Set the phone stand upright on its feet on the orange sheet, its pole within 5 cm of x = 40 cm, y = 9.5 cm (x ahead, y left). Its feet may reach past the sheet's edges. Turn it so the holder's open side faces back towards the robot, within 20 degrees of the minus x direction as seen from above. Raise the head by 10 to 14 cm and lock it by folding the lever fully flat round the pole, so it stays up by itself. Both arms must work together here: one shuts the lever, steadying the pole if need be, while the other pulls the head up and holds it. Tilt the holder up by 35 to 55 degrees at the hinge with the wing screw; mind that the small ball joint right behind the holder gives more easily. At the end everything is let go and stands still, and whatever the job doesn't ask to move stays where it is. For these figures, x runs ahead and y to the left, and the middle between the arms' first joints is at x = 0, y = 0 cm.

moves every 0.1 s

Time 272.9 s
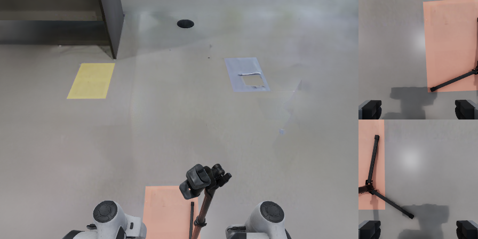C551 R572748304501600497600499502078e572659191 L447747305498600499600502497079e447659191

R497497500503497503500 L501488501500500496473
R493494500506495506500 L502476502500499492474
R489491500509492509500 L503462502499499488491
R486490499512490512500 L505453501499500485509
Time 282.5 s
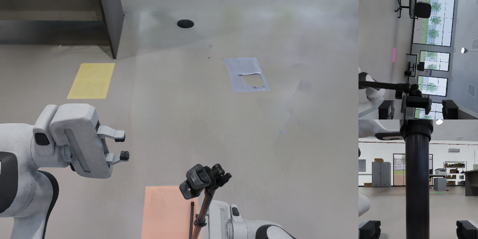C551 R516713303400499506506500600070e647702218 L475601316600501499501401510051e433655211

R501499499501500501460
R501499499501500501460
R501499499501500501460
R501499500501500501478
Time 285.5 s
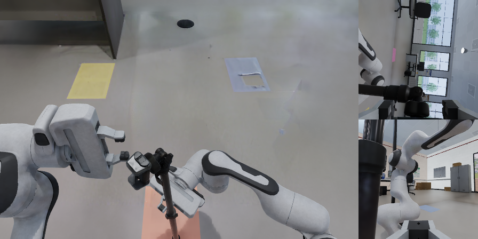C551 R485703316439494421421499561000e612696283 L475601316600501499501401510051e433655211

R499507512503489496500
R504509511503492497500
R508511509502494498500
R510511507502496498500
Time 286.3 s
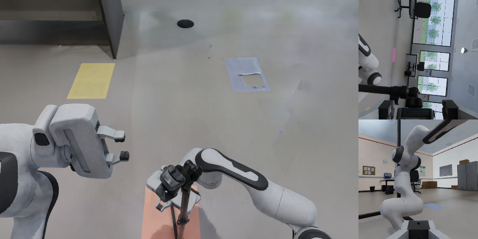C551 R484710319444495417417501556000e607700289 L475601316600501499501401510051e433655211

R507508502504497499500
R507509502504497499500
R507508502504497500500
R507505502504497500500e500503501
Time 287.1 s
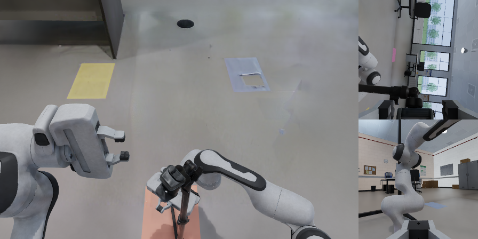C551 R484714319445496417416501555000e607702290 L475601316600501499501401510051e433655211

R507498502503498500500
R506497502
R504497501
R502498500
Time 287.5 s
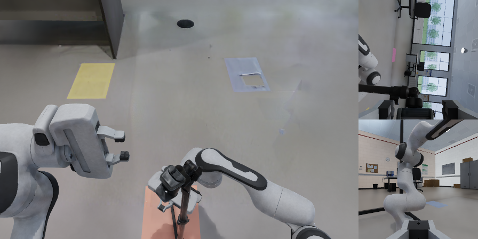C551 R485713319446497416416500554000e607702290 L475601316600501499501401510051e433655211

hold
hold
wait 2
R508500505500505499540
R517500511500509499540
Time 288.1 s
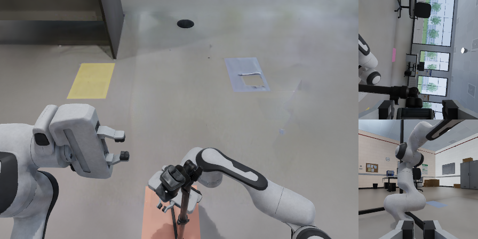C551 R486713320446497416416499554020e608701289 L475601316600501499501401510051e433655211

R529500516500517499540
R538500518500523499540
R529501510500519499531
R528501497499520499516
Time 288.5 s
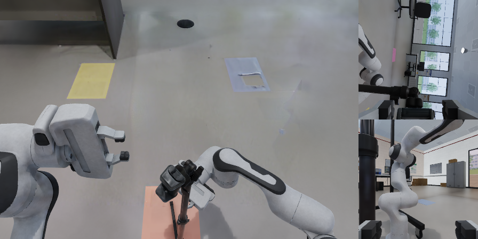C551 R498712326433499426426499567076e618700281 L475601316600501499501401510051e433655211

R525502486499522500500
R524503474499525500500e546480436
R528505466498526499500e548480424
R522507469498521499500
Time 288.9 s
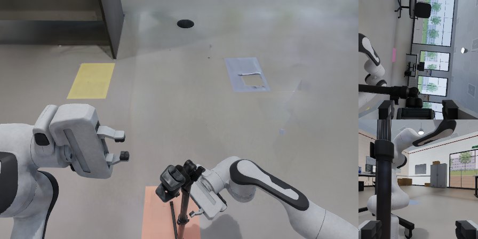C551 R507711321419499441441497581076e630697266 L475601316600501499501401510051e433655211

R522509466498522499500
R519510466498523499500
R513509471497519499500
R501508471497519500500
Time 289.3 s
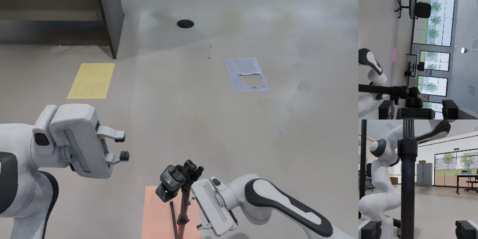C551 R513711313410500457457498590076e639694247 L475601316600501499501401510051e433655211

R490507475497519500500
R483506478497517501500
R481505482498514501500
R483504487498511502500
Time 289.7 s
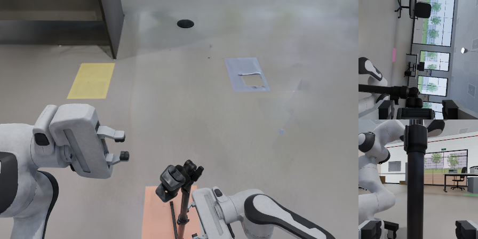C551 R509712307405501470470498595076e641693239 L475601316600501499501401510051e433655211

R486503492497509502500
R489503494497508502500
R490502496497507502500
R489502496497506502500
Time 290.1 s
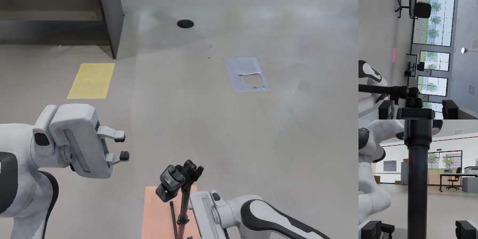C551 R506712305403501474474498597076e641693239 L475601316600501499501401510051e433655211

R489502496497506502500
R488502496497506502500
R490502497497505502500
R493502498497504502500
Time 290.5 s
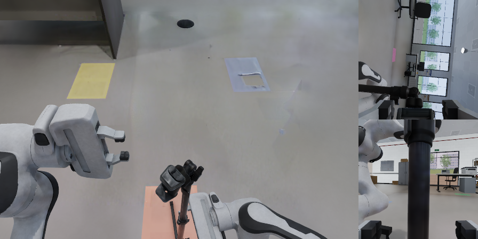C551 R504712305403500477477498597076e641694239 L475601316600501499501401510051e433655211

R495503499497503502500
R496503499497503502500
R496503499497503502500
R496503499497503502500
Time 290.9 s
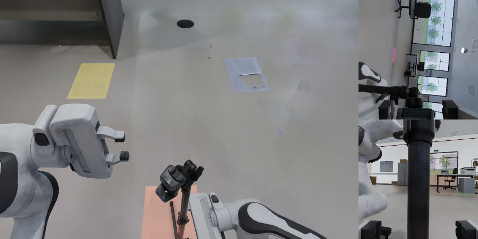C551 R504712305402500478478498598076e641694239 L475601316600501499501401510051e433655211

R496503499498502501500
R498502499
hold
hold
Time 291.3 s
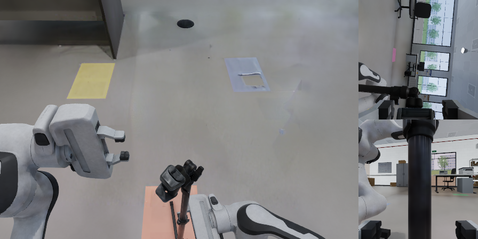C551 R503713304402499479479500598076e642695240 L475601316600501499501401510051e433655211

hold
hold
hold
R500500501500500500460
R500500501500500500460
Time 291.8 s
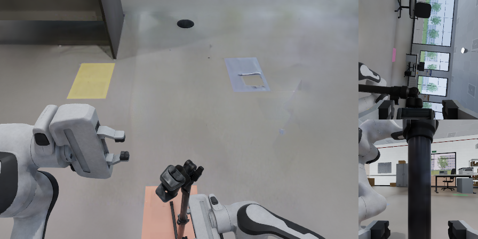C551 R503713304402498480480500598050e642695240 L475601316600501499501401510051e433655211

R500500501500500500460
R500500501500500500460
R500500501500500500477
R500500501500500500478
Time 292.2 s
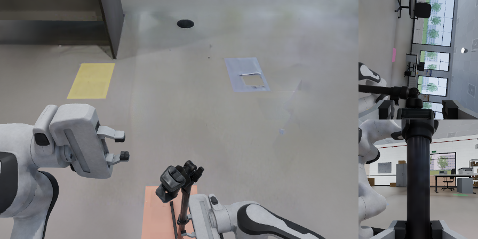C551 R503713304402498480480499598022e642695240 L475601316600501499501401510051e433655211

R500500501500500500478
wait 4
R500492501
R500483501
R500475501
R500467501
R498463503499497500490
R497463504499495500490
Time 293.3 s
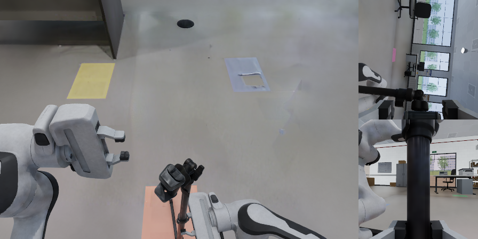C551 R503708305402498479480498598022e641694240 L475601316600501499501401510051e433655211

R494470506498490500490
R490476508498486499490
R485483511499481498490
R482488514500478498490
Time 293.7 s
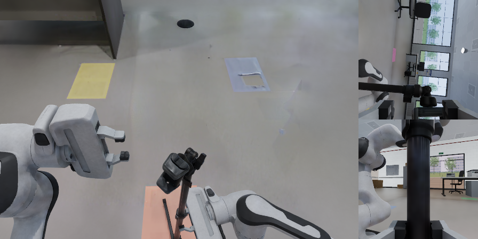C551 R500704306405496469469499595022e638692246 L475601316600501499501401510051e433655211

R480489517500475498490
R480489518500473497490
R480488519500472497490
R481488520500472496490
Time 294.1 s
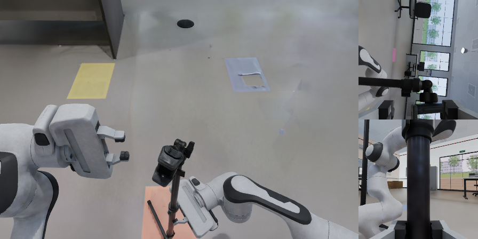C551 R494705310416495447447498585022e629692262 L475601316600501499501401510051e433655211

R482488520501473496490
R484487519501473496490
R486487518501475496490
R489486517501477496490
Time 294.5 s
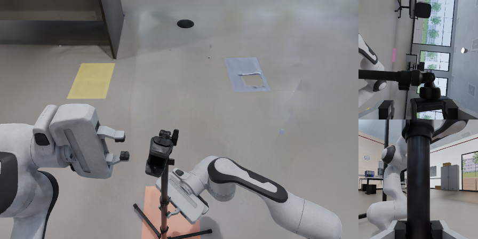C551 R487705315431496428428498569022e617694278 L475601316600501499501401510051e433655211

R493489515501480497490
R496492513501482497490
R501496511500487498490
R504499509500490498490
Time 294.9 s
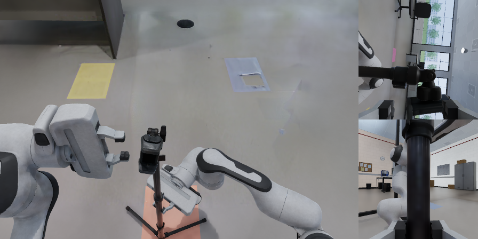C551 R483707318442497419419498558022e608696286 L475601316600501499501401510051e433655211

R507501506500493498490
R509501504500495498490
R509501502500496498490
R509500501500496498490
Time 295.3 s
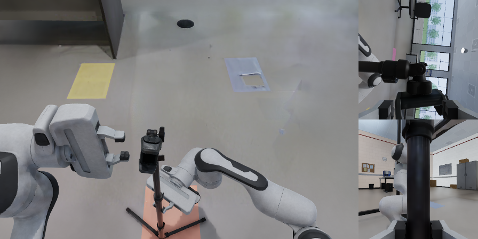C551 R483711319443497418418499557022e606699288 L475601316600501499501401510051e433655211

R508498500500496499490e503511504
R508498499501496499490e503510504
R508500499501496499490
R509503500501497498490
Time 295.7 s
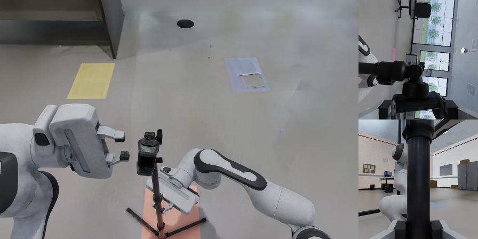C551 R483712319444496417417499556022e606700289 L475601316600501499501401510051e433655211

R510504501501497498490
R510503502502497498490
R511503502502498498490
R511503502502498497490
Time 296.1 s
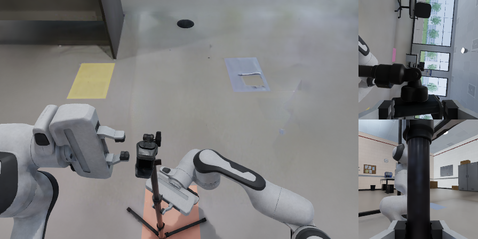C551 R483713319445495417417499556022e606701289 L475601316600501499501401510051e433655211

R511503503502498497490
R511502503502498497490
R511502502502498497490
R510502501502498498490
R509502500502498498490
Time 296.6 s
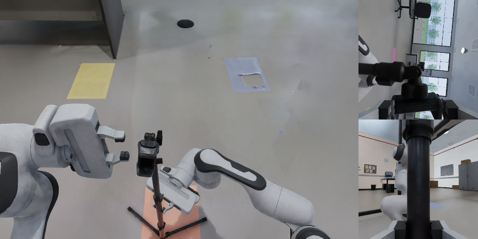C551 R483713319445496417417499555022e606702290 L475601316600501499501401510051e433655211

R508502500502498498490
R508502500502498498490
R507502500
R506502499
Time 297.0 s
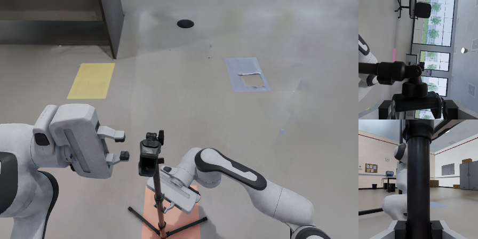C551 R484713319446497416416499554022e606702290 L475601316600501499501401510051e433655211

R505502499
R504502499
R503502498
R502502498
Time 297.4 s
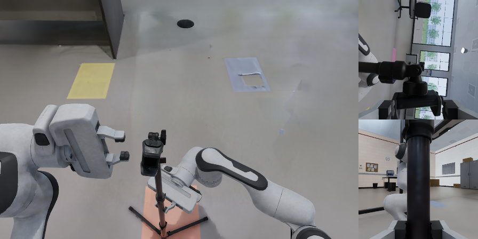C551 R485713320446498416416499554022e607702290 L475601316600501499501401510051e433655211

R501502498
R501502498
R501502498
R501502498
R501502498
R501502498
R501502498
R501502498
R501502498 L506503502
R501502498 L512506503
R501502498 L517505503
R501502498 L520504503
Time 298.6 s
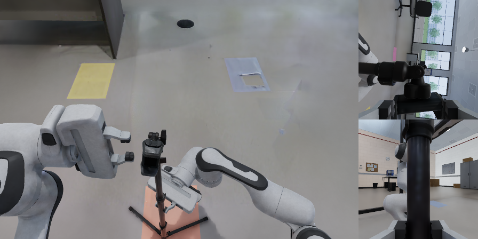C551 R485713320446498416416499554022e607702290 L479602316600502498502401510051e434655211

R501502498 L521502502
R501502498 L521501502
R501502498 L515501501
R501502498 L512500500
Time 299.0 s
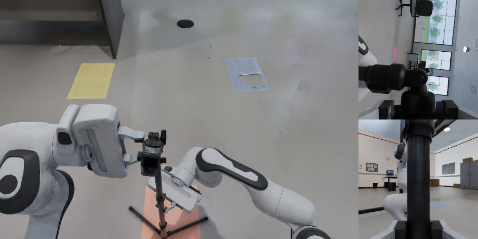C551 R485713320446498416416499554022e607702290 L485603317600503498503401510051e435655211

R501502498 L510500500
R501502498 L510500500
R501502498 L509500499
R501502498 L509500499
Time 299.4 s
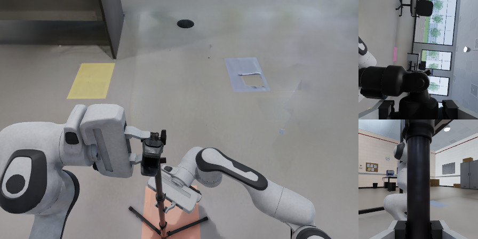C551 R485713320446498416416499554022e607702290 L488603317600503498503401510051e435655211

R501502498 L509499499
R501502498 L509499499
R500503498 L509499499
R499503499 L507499499
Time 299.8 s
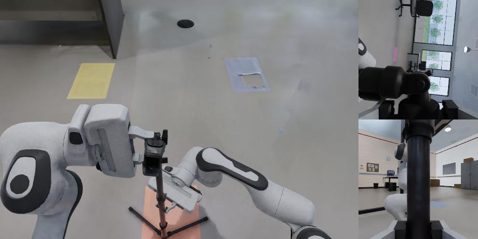C551 R486712319447498415415499553022e607702290 L489603317600503498503401510051e435655211

R498503499 L506500499
R498503499 L505500499
R498503499 L505500499
R498503499 L505500499
R498504499 L505500499
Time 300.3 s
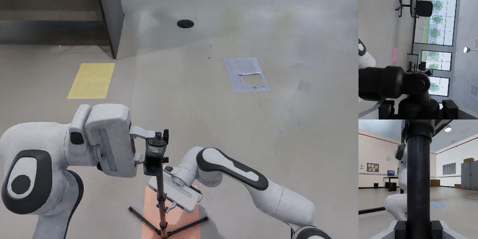C551 R486712319447497415415499553022e607702290 L490602317600503499503401510051e435655211

R497504499 L504500498
R497504498 L503501498
R496504498 L502501498
R496504499 L502500499
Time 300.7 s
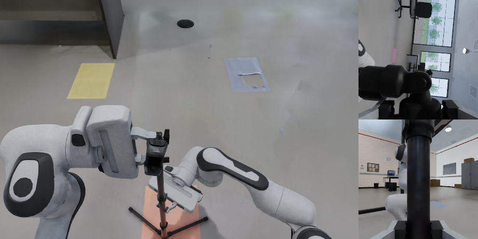C551 R486712319447498415415499553022e607702290 L491603317600502500502401510051e435655209

R496504499
R496504499
R496504499
R496504499
R496504499 L500497501
R496504499 L500495501
R496504499 L499495501
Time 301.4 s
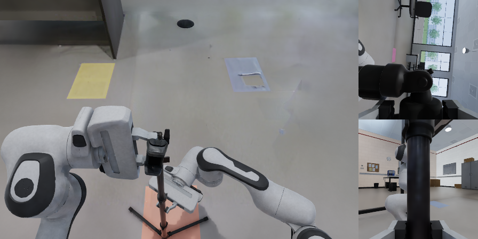C551 R486712319447498415415499553022e607702290 L491603316600502499502401510051e435655209

R496504499 L499495501
R496504499 L499495502
R496504499 L499495502
R496504499 L499495502
R496504499 L499495502
R496504499 L499496502
R496504499 L499496502
R496504499 L499496502
R496504499 L499498502
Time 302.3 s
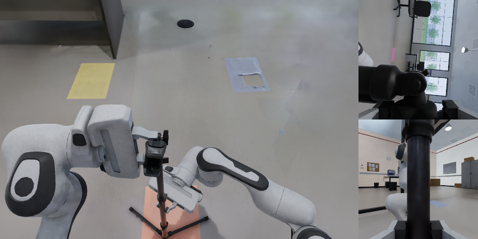C551 R487713319447498415415499553022e607703290 L491602316600501499501400509051e435655210

R496502499 L498500502
R496502499 L497501500
R496502499 L497501499
R496502499 L497501498
R496502499 L498501498
R496502499 L498501498
R496502499 L498501498
R496502499 L498501498
R496502499 L498501498
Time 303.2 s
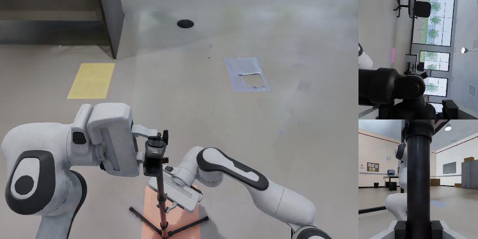C551 R486713320447498415415499553022e607703290 L491602317600501499501400510051e435655210

R496502498 L499501498
R496502498 L500501497
R496502498 L500501497
R496502498 L500501497
R496502498 L500502497
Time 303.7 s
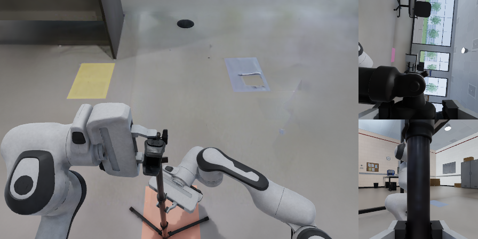C551 R486713320447498415415499553022e607703290 L491602317600501499501401510051e435655210

R496502498 L501503497
R496502498 L501503498
R496502498 L501503498
R496502498 L501503499
R496502498 L501503499
R496502498 L501503499
R496502498 L501503499
R496502498 L501503499
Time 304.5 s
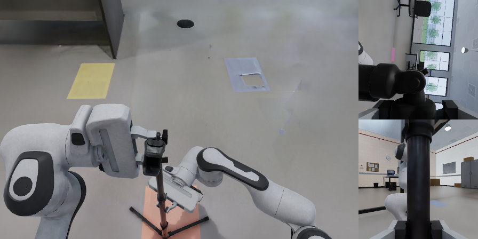C551 R486713320447498415415499553022e607703290 L491602316600501499501401510051e435655210

R496502498 L501503500
R496502498 L501502501
R496502498 L501502501
R496502498
